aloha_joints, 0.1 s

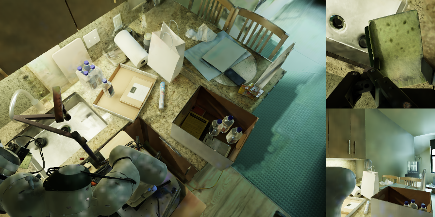R joints 18 -38 105 -118 39 137 -7, -368 511 440, 0 27 -96, -93 -35 -9, 64. Camera -88 -205 1489, 35 30 -89, 66 -75 1
[0.318, -0.659, 1.826, -2.061, 0.683, 2.389, -0.120, 0.72]

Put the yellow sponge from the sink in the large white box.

[0.559, -0.629, 1.503, -2.046, 0.569, 2.130, 0.085, 0.27]
